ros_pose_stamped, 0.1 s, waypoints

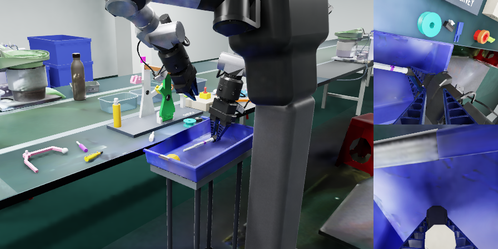R 192 17 -12, 14 13 -98, -98 14 -12, 24. L 256 67 148, 6 -57 -82, 29 -78 56, 25. Camera -569 1004 473, 64 -69 -33, -73 -68 1
right_pose: {position: {x: 0.1921, y: 0.0172, z: -0.0116}, orientation: {x: -0.654, y: 0.750, z: 0.006, w: 0.096}}
right_gripper: {position: 0.0242}
left_pose: {position: {x: 0.2556, y: 0.0673, z: 0.1482}, orientation: {x: 0.943, y: 0.150, z: -0.015, w: 0.298}}
left_gripper: {position: 0.0246}

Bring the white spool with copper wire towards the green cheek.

right_pose: {position: {x: 0.1917, y: 0.0169, z: -0.0159}, orientation: {x: -0.653, y: 0.752, z: 0.005, w: 0.093}}
right_gripper: {position: 0.0000}
left_pose: {position: {x: 0.2555, y: 0.0672, z: 0.1483}, orientation: {x: 0.943, y: 0.149, z: -0.014, w: 0.298}}
left_gripper: {position: 0.0252}
